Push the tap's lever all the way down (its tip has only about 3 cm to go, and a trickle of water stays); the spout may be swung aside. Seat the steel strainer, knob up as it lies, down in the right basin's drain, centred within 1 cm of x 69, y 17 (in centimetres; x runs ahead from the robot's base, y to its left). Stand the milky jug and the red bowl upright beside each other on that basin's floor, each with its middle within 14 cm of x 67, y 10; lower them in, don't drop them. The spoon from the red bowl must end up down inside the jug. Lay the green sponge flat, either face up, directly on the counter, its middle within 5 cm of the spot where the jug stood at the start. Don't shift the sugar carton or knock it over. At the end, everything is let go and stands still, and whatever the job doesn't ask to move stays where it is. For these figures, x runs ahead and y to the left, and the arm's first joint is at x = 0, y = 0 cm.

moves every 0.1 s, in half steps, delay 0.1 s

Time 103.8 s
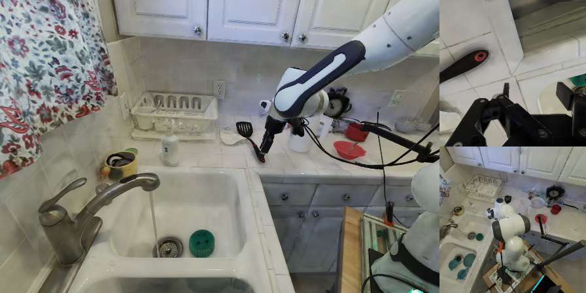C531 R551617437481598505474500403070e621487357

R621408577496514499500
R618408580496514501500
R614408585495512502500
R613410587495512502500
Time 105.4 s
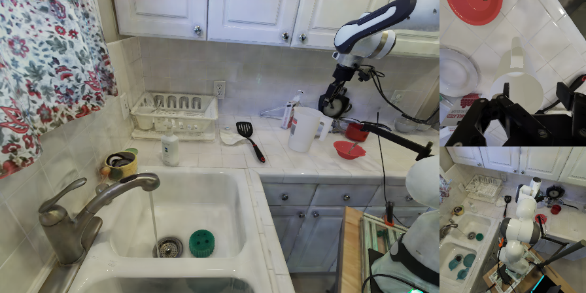C531 R623576482491599512434503425070e633486357

R493502521493496502500
R490502516493494502500
R488502515495494502500
R489502513495492502500
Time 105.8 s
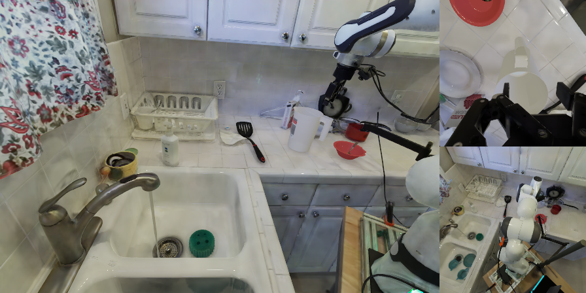C531 R624576484491599511433502426070e634487359

R488502515495494502500
R492502512497494503500
R497500509
R502498505
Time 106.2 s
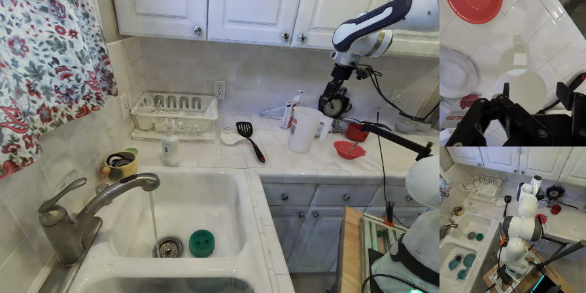C531 R623577485490599509434500425070e634488361

R502496501
R501496496
R498498495
R498498495
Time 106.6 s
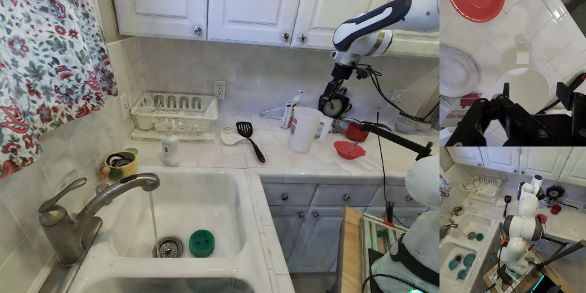C531 R623576486489599509435500424070e635488362

R498500495
R498500495
R499500496
R499500496
R499500496
R499500496
R499500496
R498500495
R499500496
R499498496
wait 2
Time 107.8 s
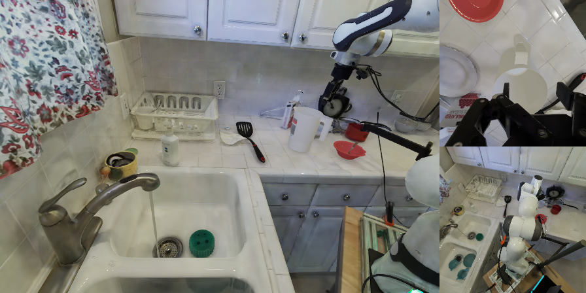C531 R623576485489599508435499424070e635488362

hold
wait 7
R506518500498500495500
R513534498494502492500
R525560496490504486500
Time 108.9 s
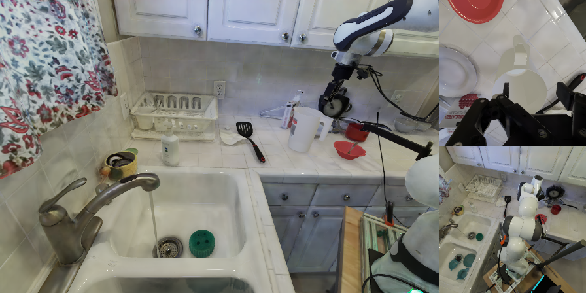C531 R623577485489599508435499424070e635488362

R536584496486504480500
R532590501486506480500
R526588505489506483500
R516578510494506487500
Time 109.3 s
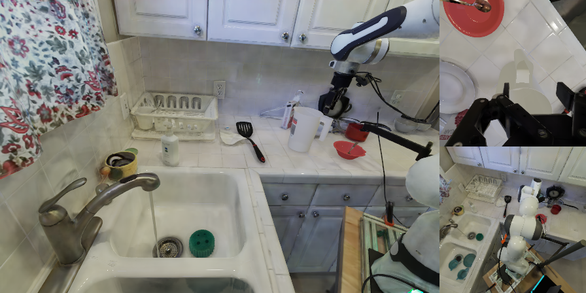C531 R627586482495600502435498424070e635489365

R511572512497504490500
R508560513501504492500
R506554513501504492500
R504536512503504492500
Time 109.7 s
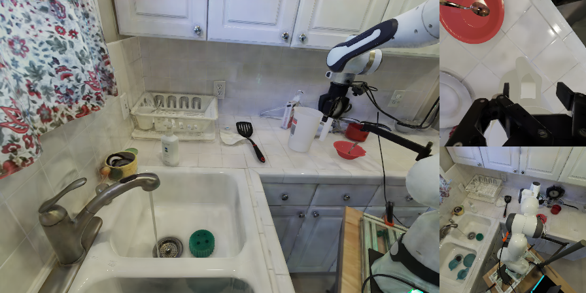C531 R629596482497600499435497424070e636491369

R504522512502504494500
R502512513502504494500
R504506512502504494500
R502506513502504494500
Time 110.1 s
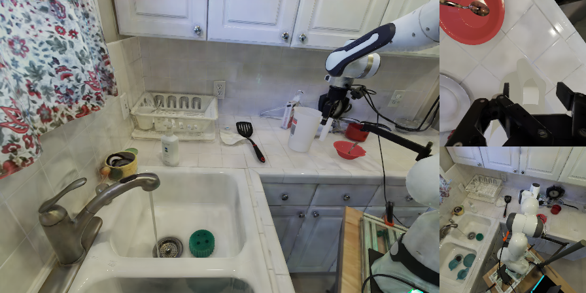C531 R629599482497600499434498425070e636492370

R502506511502504494500
R502506511500504494500
R501506509
R501504509
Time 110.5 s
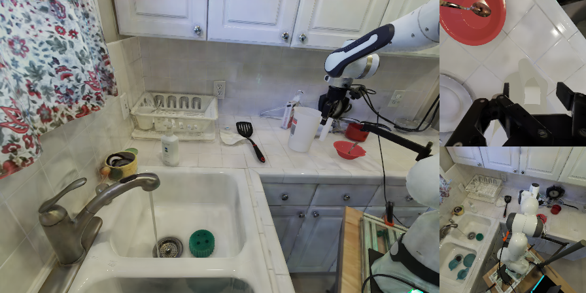C531 R629599482499600500433500426070e636492370

R501502509
R502498507
R501498504
hold
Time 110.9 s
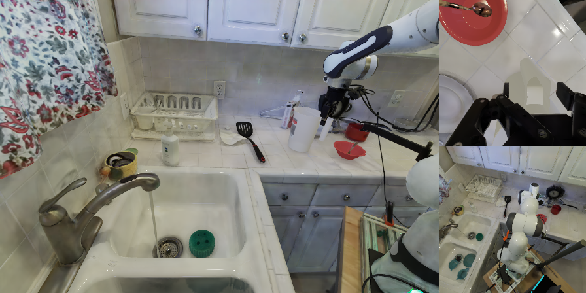C531 R629600483500600500433500426070e636493371

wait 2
R499500496
R499500496
R499500496
R499500496
R499500496
R501500496
R501500496
hold
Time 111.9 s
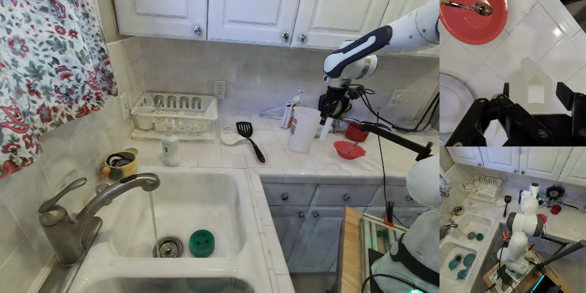C531 R629600484500600500433500426070e636493371

hold
hold
hold
R500498500500500500460
R500498500500500500460
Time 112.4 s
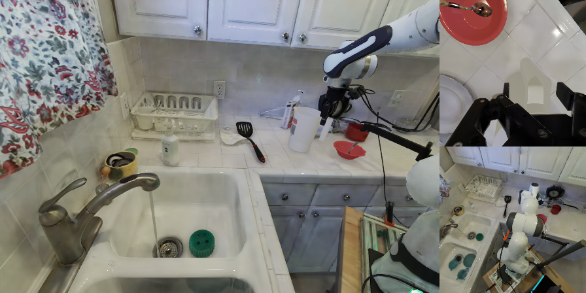C531 R629600484500600500433500426068e636493371

R500498500500500500460
R500498500500500500460
R500498500500500500464
R500498500500500500474
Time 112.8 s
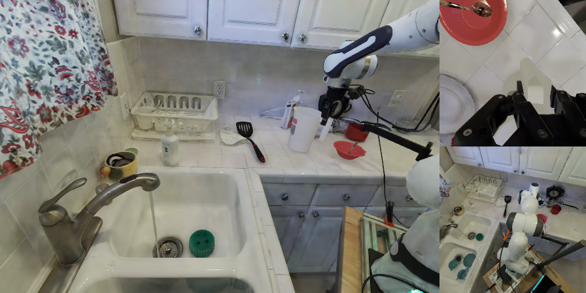C531 R629600483500600500433500426034e636493371

R500498500502500501478
R500498500502500501478
R500498500502500501478
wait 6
R500480500
R500460500
R477428481500492500490
R454404462499486502490
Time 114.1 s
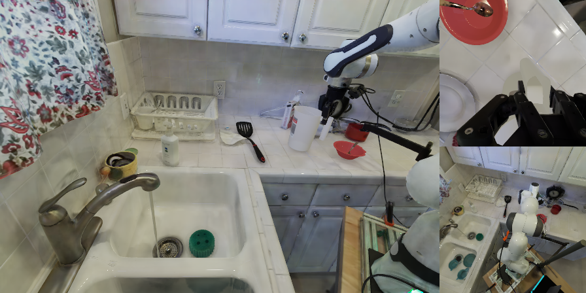C531 R629598484501600501433501426032e635492370

R410414430497474501490
R374434407497464503490
R354460385497458503490
R348480372496454501490
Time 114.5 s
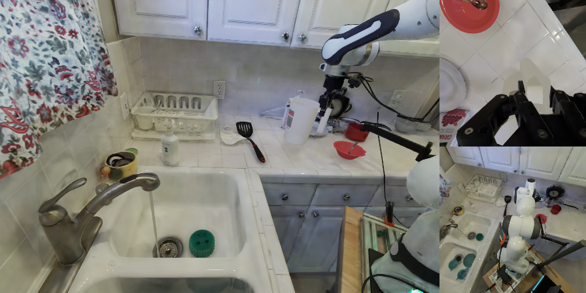C531 R617586478501600501442502419032e632488362

R356486368497456501490
R361486370497456501490
R364486375499458502490
R364488380499458502490
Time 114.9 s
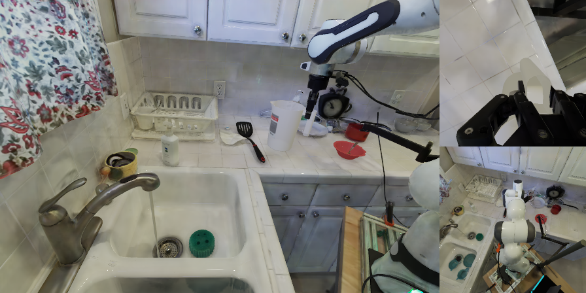C531 R594584460501600500461501408032e627484350

R361492385499458504490
R357496388499456504490
R355502393499456504490
R354506397499454504490
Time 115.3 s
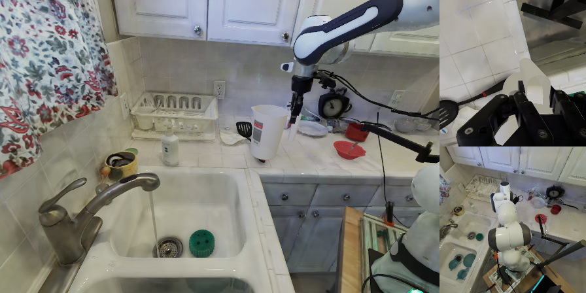C531 R572583444502600500481500402032e624483342

R351512405501454504490
R349518410501452504490
R347528418501452504490
R342538425499450504490
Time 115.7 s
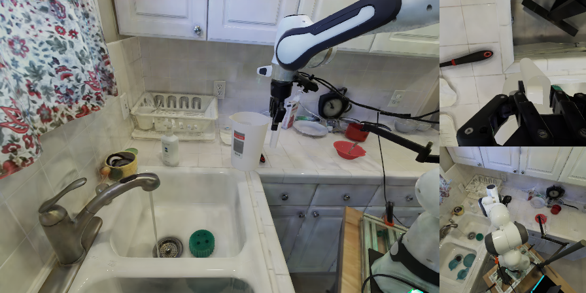C531 R551585428502600501504500400032e621483339

R340550437499450504490
R335558446497450503490
R333570458497452503490
R329580467497452503490
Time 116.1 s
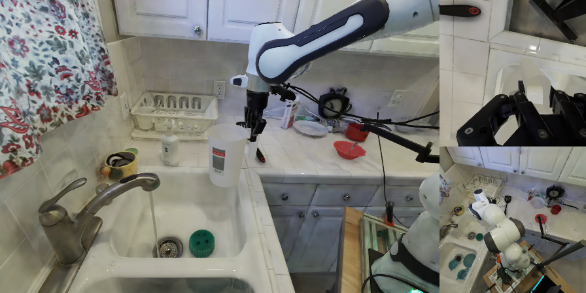C531 R530591416502600502528501404032e616485344

R328596475495466502490
R330608482494480504490
R333622492494492504490
R339634500494498504490
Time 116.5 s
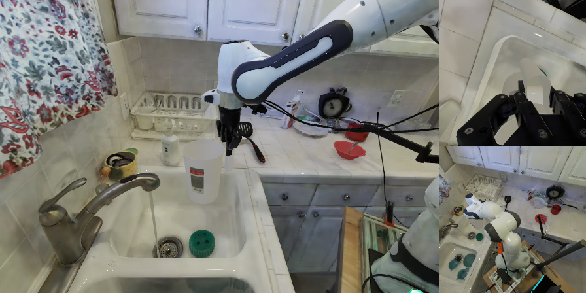C531 R509603409502600502545501411032e607492359

R348642510
R354648516
R364642520
R372634520
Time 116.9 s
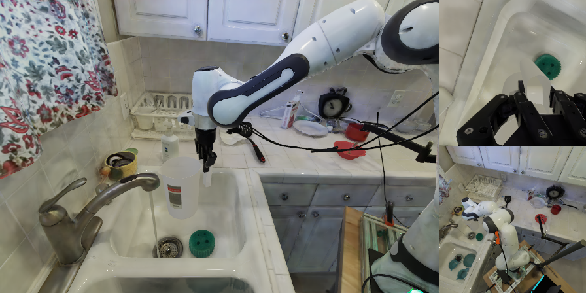C531 R490622408501600500547500412032e593506372

R389614520
R402596518
R431580516
R453572513
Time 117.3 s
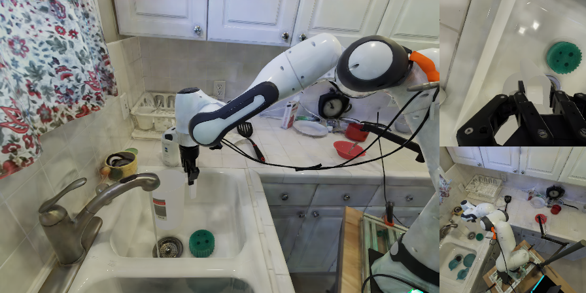C531 R477638409500600499546499411032e581522377

R473564511
R481558510
R482542509
R483528507
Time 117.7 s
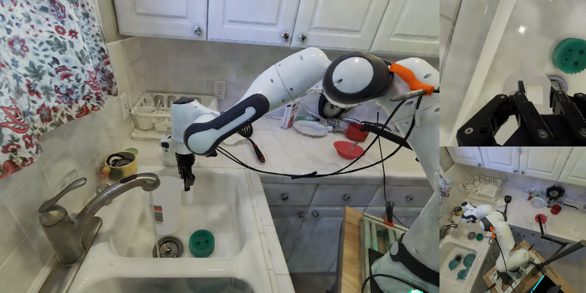C531 R475646410500600498546498411032e577529378

R483516507
R485512505
R485510505
R489512502
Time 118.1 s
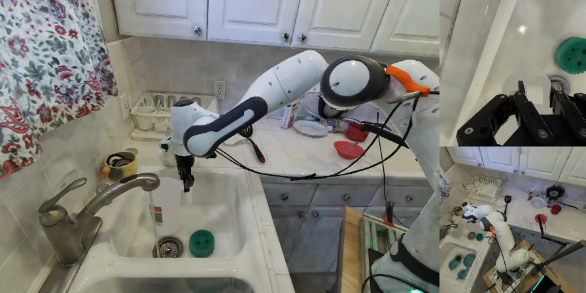C531 R474648410500600499546499411032e576530378

R491510501
R496508501
R499504502
hold
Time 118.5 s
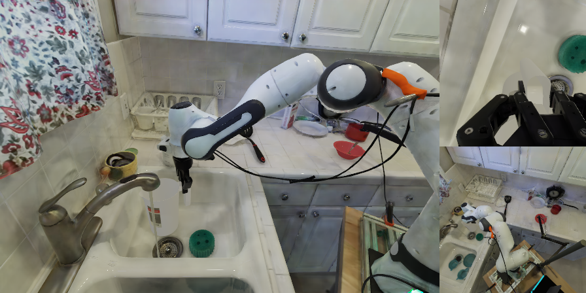C531 R472649410500600500545500411032e575532378

hold
hold
hold
R503500499500500500540
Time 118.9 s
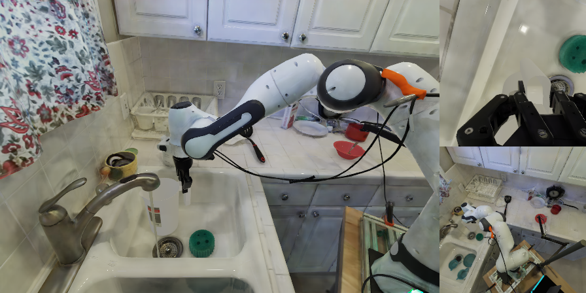C531 R472649411500600500545500411032e575532378

R503500499500500500540
R503500499500500500540
R504500499500500500540
R504500499500500500536
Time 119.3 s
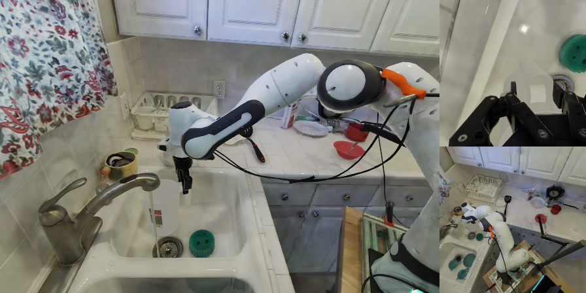C531 R472649411500600500545500411057e575532378

R504500499501500498527
R504500499501500498517
R504500499501500498508
R505500498
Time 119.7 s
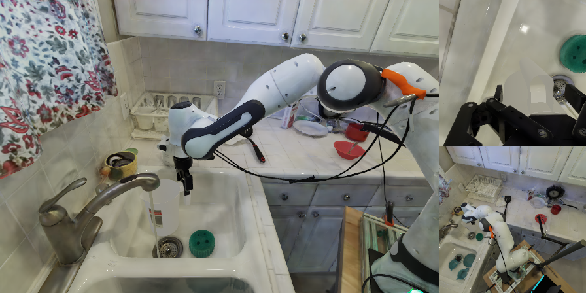C531 R472649411500600500545500411089e575532378

R505500498
R505500498
R505500498
R503500499
R503498499
hold
R503478499
R503456499
R512442491499516497500
R523434483498532495500
R537460467497556490500
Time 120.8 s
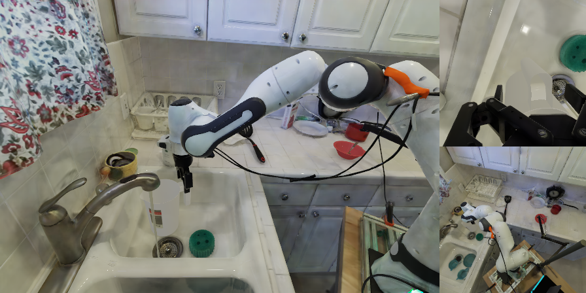C531 R472646412500600501542501409088e575530377

R548488455495574490500
R553516451496586488500
R556530450496590486500
R550534450498592487500
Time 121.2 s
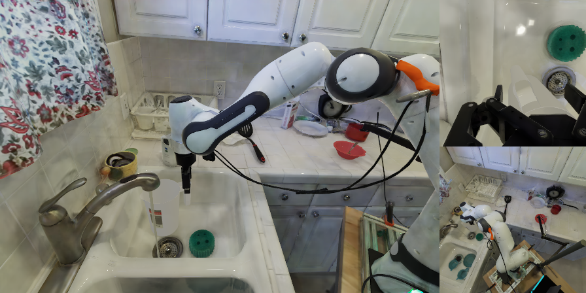C531 R478644407505600500507500400088e576525374

R544530448498592489500
R538530439495594490500
R535532432494594492500
R531538420491594495500
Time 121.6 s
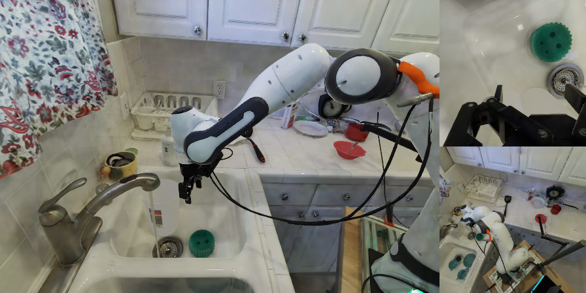C531 R485651400512599495461500408088e575524371

R528542410491594495500
R526546403489594496500
R525546399489594494500
R525546407491590495500
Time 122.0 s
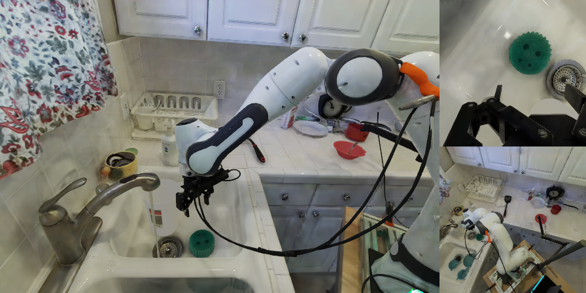C531 R489659388512598485423500436088e573524369

R525544418491586495500
R526544433492566497500
R529546442494548500500
R527540459497528501500
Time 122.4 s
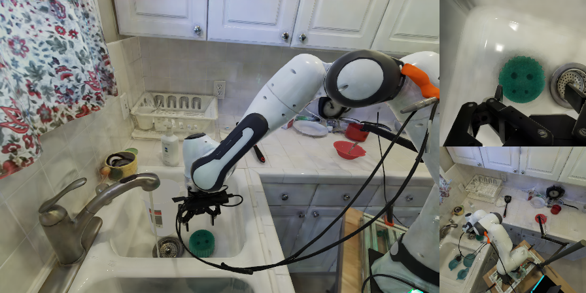C531 R493667376508597478405501470088e572523367

R524538468499516502500
R512524479499508502500
R501512485499506504500
R493504491497504503500
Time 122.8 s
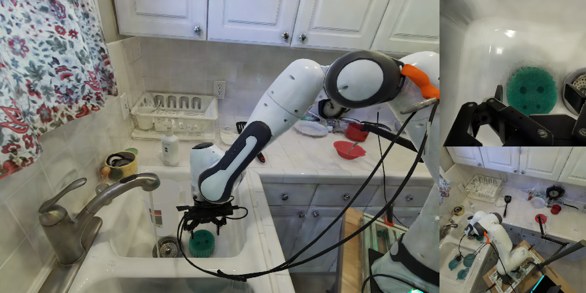C531 R497672373507597477403502478088e572523367

R490502492497504503500
R490500492
R488500492
R490502492
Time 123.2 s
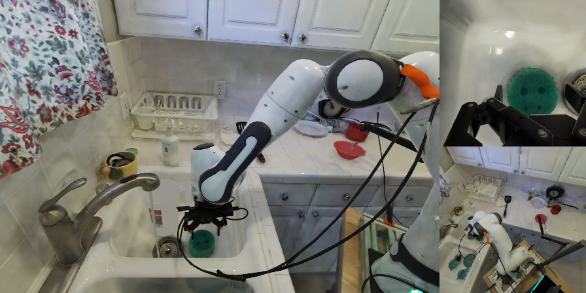C531 R498672372507597477402502479088e572524367

R491502495
R495502496
R496502499
hold
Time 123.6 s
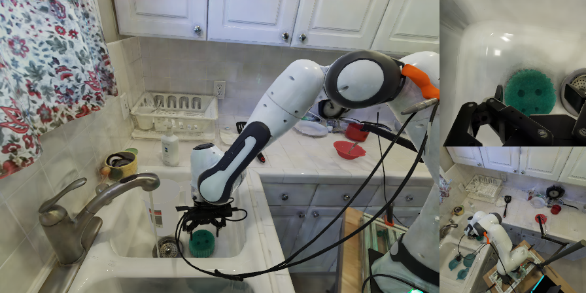C531 R497672371506597476402501480088e572523366

hold
hold
hold
hold
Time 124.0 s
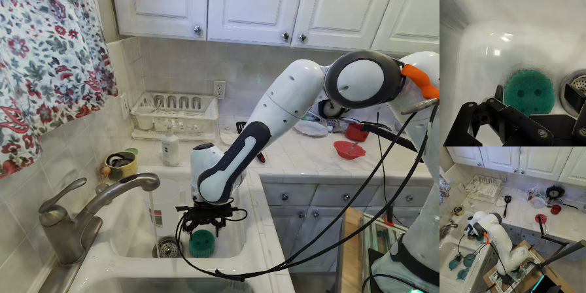C531 R496672371506597476402501480088e572524366

hold
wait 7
R499516496
R497532490
R494550487
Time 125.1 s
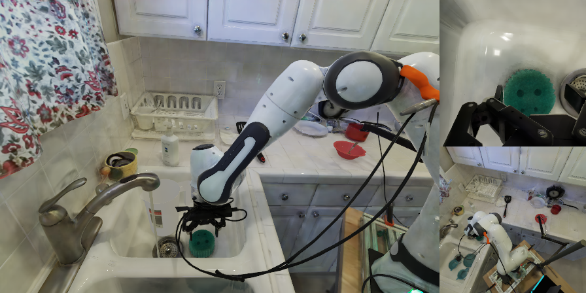C531 R496673371505597476402500480088e571525367

R491562484
R492562487
R492554493
R493546502
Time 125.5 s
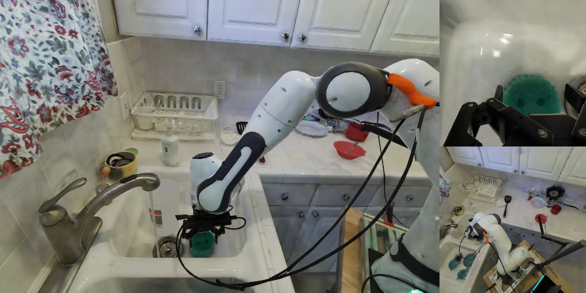C531 R496681369505597475402500480088e569530367

R491540507
R491538514
R491540514
R493540514
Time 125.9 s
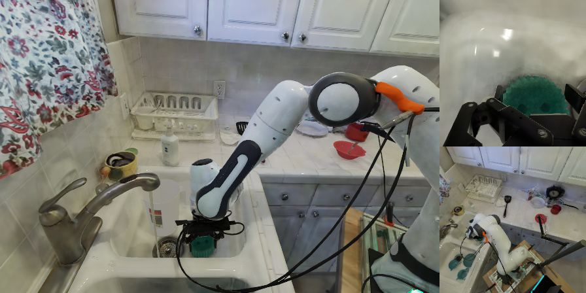C531 R496687370505597475402500480088e567535368

R493540514
R494530511
R495520507
R494510504
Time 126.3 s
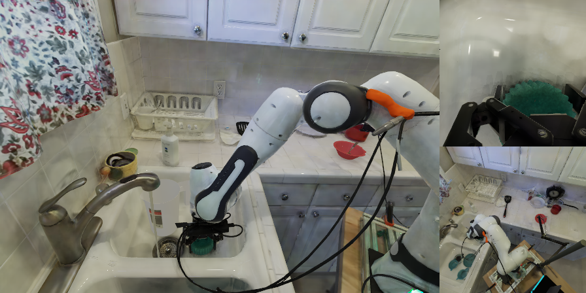C531 R495692371505597475402500480088e566539369

R495504502
R497502503
hold
hold
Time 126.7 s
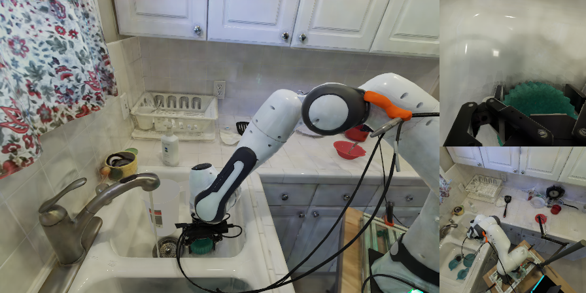C531 R495692371505597475402500480088e565540369

R500500500502498501474
R500500500502500501474
R501500503502500501478
R502500501502500501484
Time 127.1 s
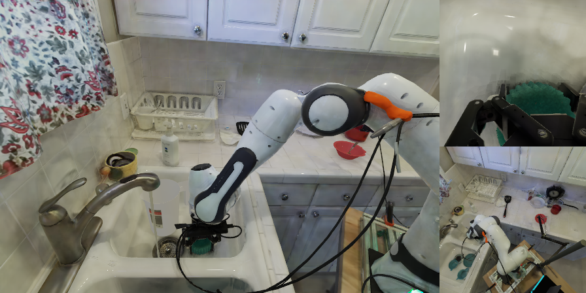C531 R494692371505597476402500480079e565540369

R504500501501500498484
R504500499501500498484
R504500499
hold
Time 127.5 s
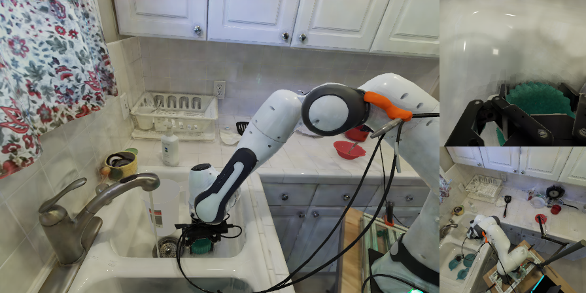C531 R494693372505597476402500479079e565540369

hold
hold
hold
hold
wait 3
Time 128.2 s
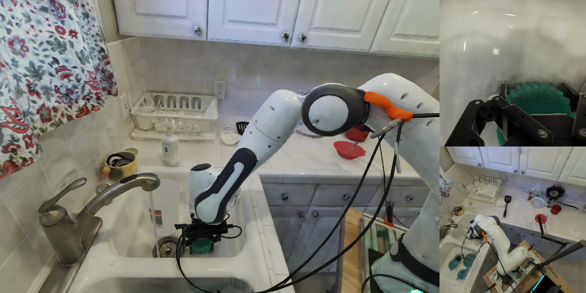C531 R494693372505597476402500479078e565540368

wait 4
R503478499
R504458501
R511412517500502500490
R516370531500504500490
R530332553500506500490
R542310568497508501490
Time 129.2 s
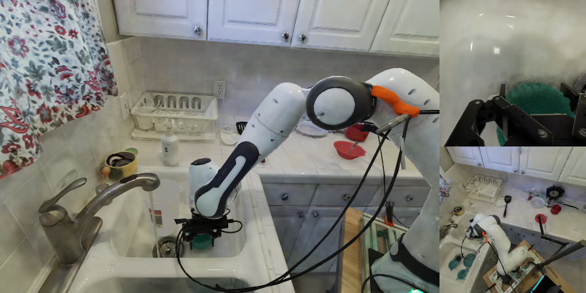C531 R495685374506597477402501480078e567534368

R552302576497510501490
R558306576495510502490
R559314574494510504490
R558324576494508504490
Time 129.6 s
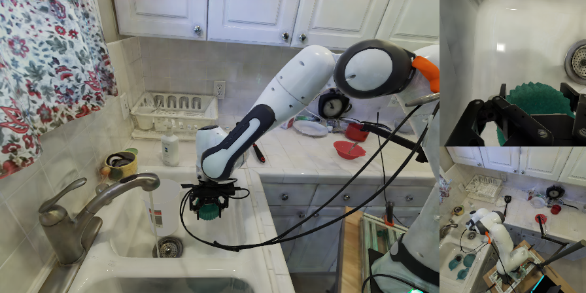C531 R500660389506598479401503486078e578517368

R557340586494506506490
R557352597494506506490
R559374614494506506490
R558390629494506506490
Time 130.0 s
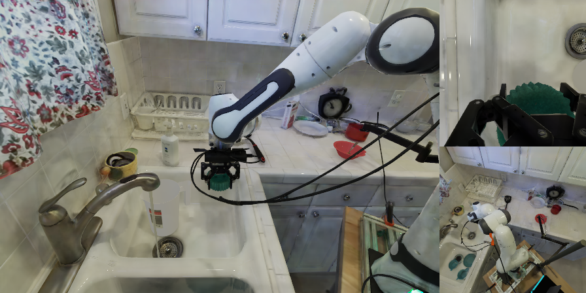C531 R509637404505597478400504491078e590505368

R556412641493506508490
R555430649493506508490
R567448647495506509490
R577460642494506511490
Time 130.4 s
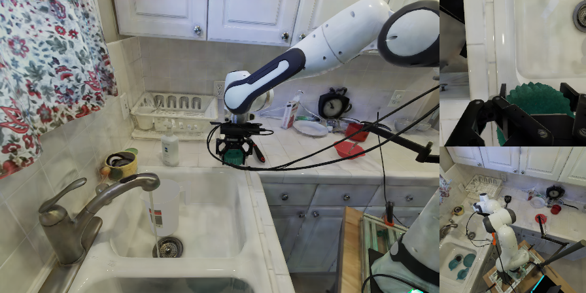C531 R522625426505598478400504497078e597502370

R592472630494504511490
R603480622492504510490
R613490612492504510490
R620494604494504511490
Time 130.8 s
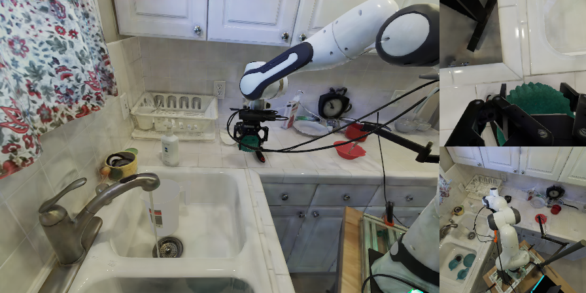C531 R540621446504597478400505503078e603502375

R625500597494502511490
R629502590496502511490
R632504587496502511490
R633504585496504511490
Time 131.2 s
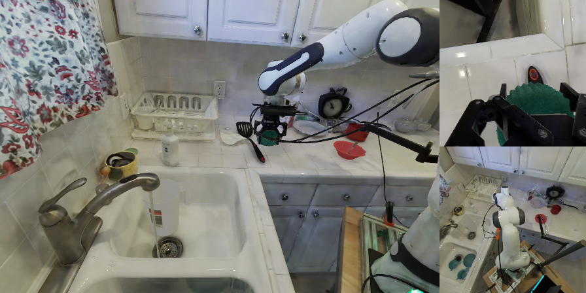C531 R564621460503597477400505507078e609503379

R634506588496504511490
R634506590498504512490
R633510592498502512490
R634514594498502512490
